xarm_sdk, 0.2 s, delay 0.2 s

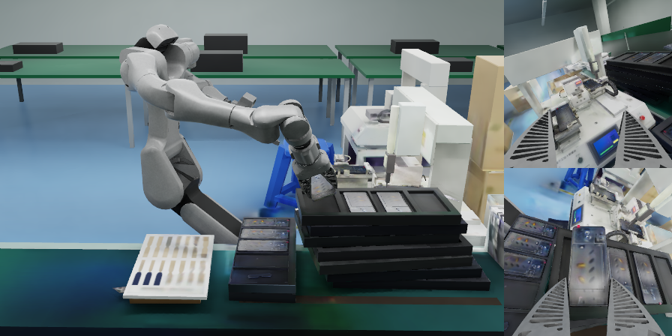R 629 -226 297, 13 60 -79, 87 31 38, 71. L 367 255 307, 94 -1 -35, -11 -96 -27, 119. Camera 948 -1736 922, -32 88 -34, 94 34 0
right.set_servo_cartesian([628.6, -225.6, 297.1, 154.2, -29.2, 122.9])
right.set_gripper_position(505)
left.set_servo_cartesian([366.7, 255.4, 306.8, -142.4, -64.0, -41.1])
left.set_gripper_position(843)

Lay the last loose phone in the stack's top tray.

right.set_servo_cartesian([627.5, -225.6, 264.6, 154.1, -30.2, 123.5])
right.set_gripper_position(422)
